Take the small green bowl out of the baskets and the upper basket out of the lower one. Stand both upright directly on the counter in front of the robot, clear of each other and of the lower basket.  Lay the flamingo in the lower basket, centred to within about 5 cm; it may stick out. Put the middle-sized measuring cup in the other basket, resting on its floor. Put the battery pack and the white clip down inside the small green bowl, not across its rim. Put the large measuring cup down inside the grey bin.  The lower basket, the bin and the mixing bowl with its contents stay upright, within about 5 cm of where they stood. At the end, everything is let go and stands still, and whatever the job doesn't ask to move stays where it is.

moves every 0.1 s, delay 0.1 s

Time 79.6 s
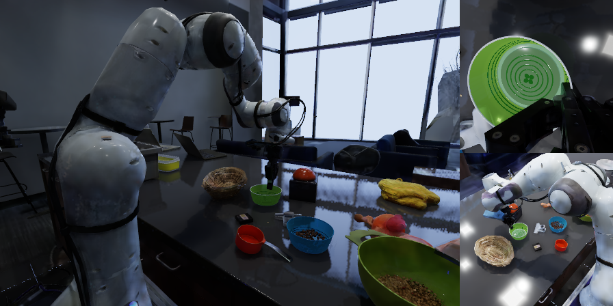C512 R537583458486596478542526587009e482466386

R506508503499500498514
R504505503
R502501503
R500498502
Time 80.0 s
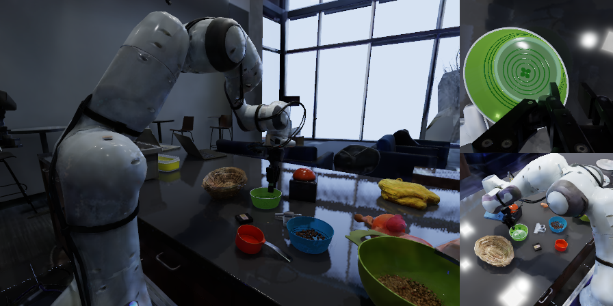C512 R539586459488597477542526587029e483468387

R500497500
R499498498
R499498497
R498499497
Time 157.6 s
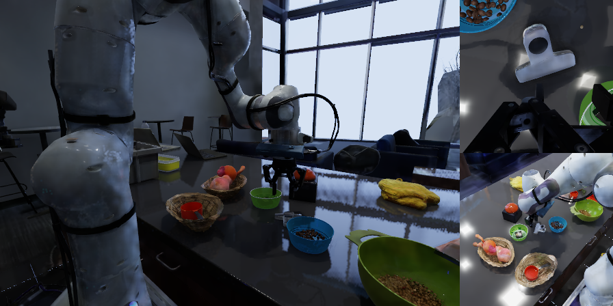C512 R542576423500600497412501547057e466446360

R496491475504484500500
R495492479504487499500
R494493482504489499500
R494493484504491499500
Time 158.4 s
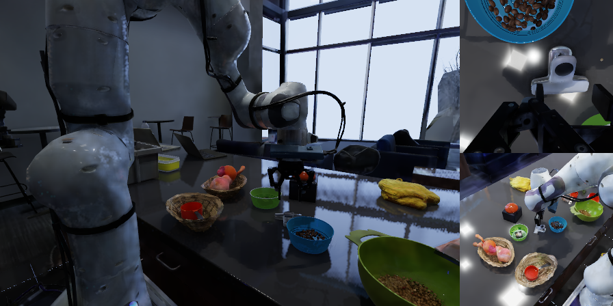C512 R545575413499600497403500524057e464445357

R493494490504496499500
R493494492504498499500
R492494494504499499500
R492494494504500499500
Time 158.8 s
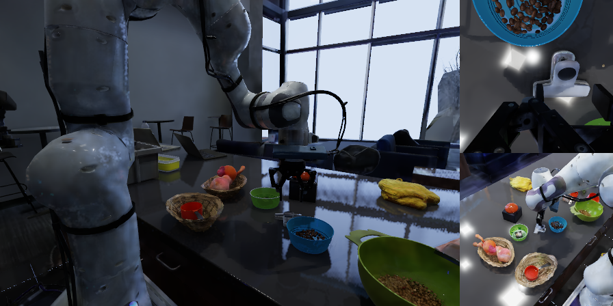C512 R545575412499600497402500520057e463445357

R492494494504500499500
R492494494504500499500
R493494494503500499500
R494495495
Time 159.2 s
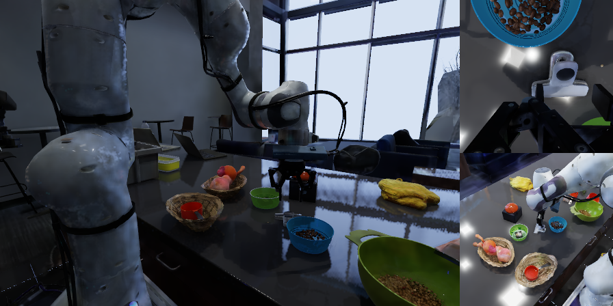C512 R544574411499600499402500520057e462444357

R495497498
R497499501
R499501503
R501502504
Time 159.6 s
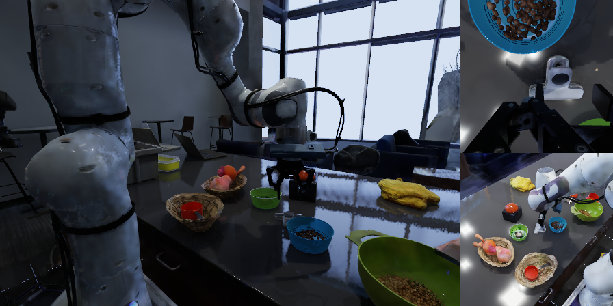C512 R543573410501600500402501520057e458443355

R502503503
R502502503
R503502502
R503502502
R503502502
R502502503
R502502503
R502502503
R503502502
R503502502
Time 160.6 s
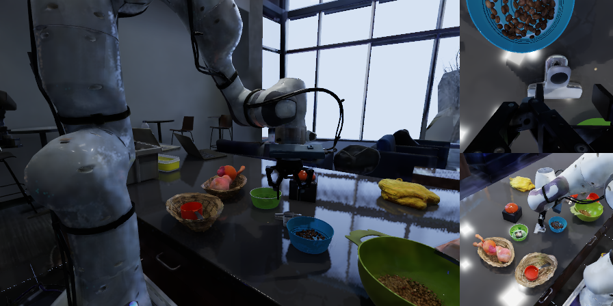C512 R543573410500600500402501520057e458443356

R502501501
hold
hold
hold
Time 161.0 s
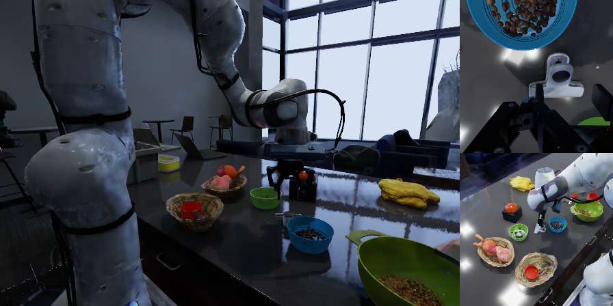C512 R543573411500600500402500520057e460444356

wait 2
R499509498
R500518497
R500527497
R500533496
R500536495
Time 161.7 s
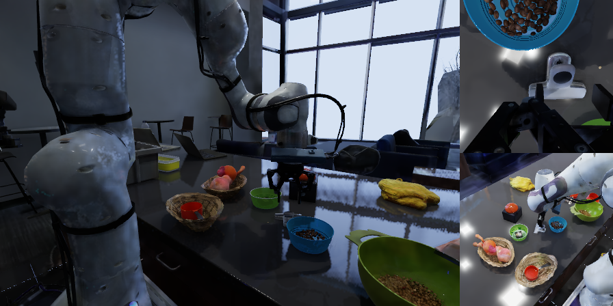C512 R543577411499600501402499520057e462445357

R500535494
R500531493
R500527493498499498500
R500518493498499498500
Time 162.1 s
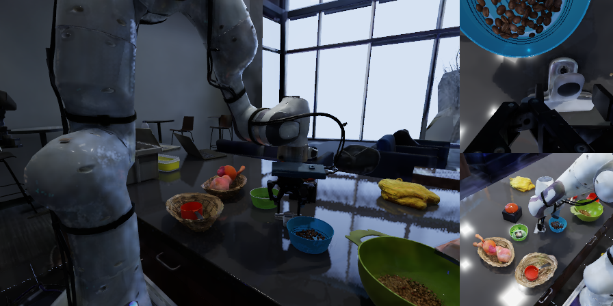C512 R543586412498600502402498520057e469447358

R499510493497499498500
R499504493497499498500
R500501494497499497500
R500501494497500497500
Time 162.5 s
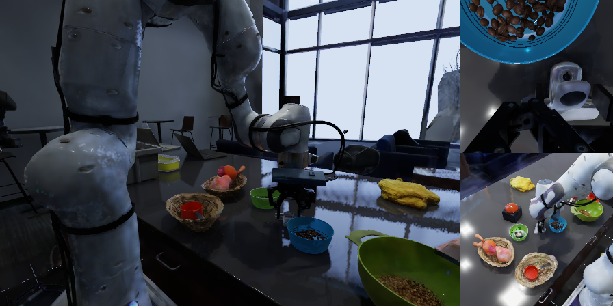C512 R543590412497600502402497520057e472448359

R500501494497500497500
R499501495
R497501497
R497500498499500499460
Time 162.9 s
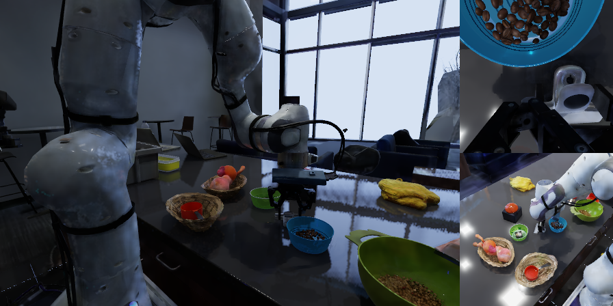C512 R544590410499600500402499520057e472448359

R497499499500500500460
R498498499500500500460
R500497499500500500460
R500497499500500500468
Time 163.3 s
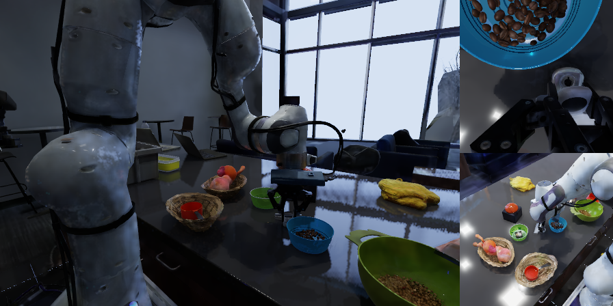C512 R543591410500600500402500520032e472448359

R500497499500500500468
R500497499500500500468
R499497499
R499497500
R499498500
R498499500
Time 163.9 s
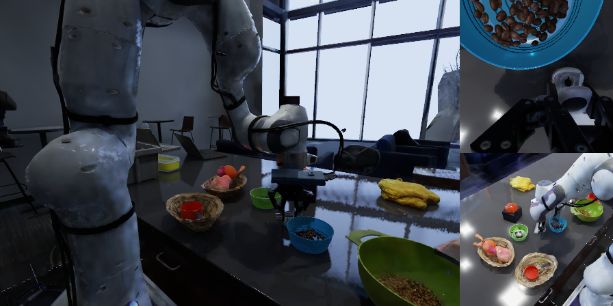C512 R544590410500600500402500520032e471448359

R498490500
R498482500
R498470500
R497462500
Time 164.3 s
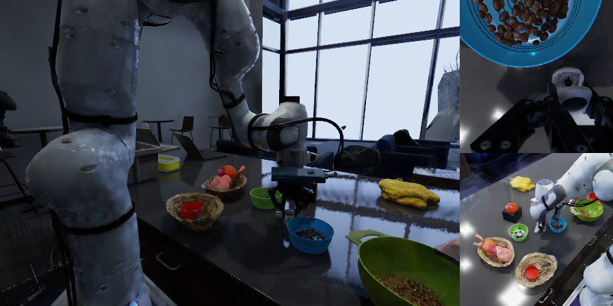C512 R544588410501600499402501520032e469447358

R497462502
R496465504
R496476505
R497486506502499502490
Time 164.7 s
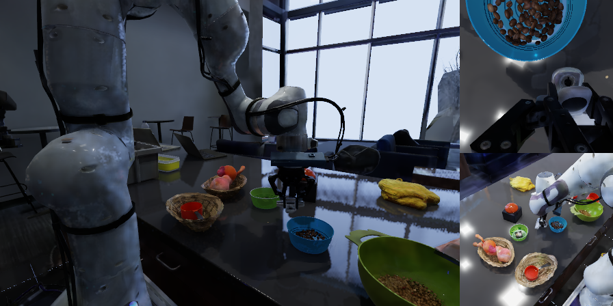C512 R544577409502600498402502520032e462444356

R497495506502499503490
R497500506502499503490
R497502506502499503490
R498502506502499503490
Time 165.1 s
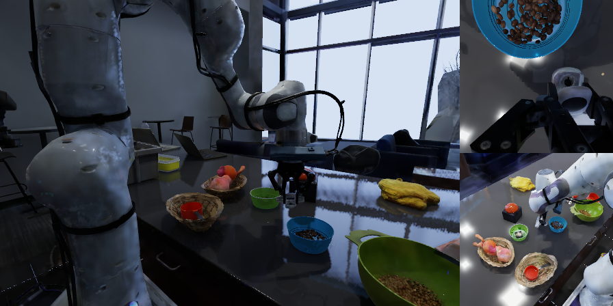C512 R544574409503600498402503520032e459444356

R498502506502499503490
R498502505502499503490
R500501504
R502501503
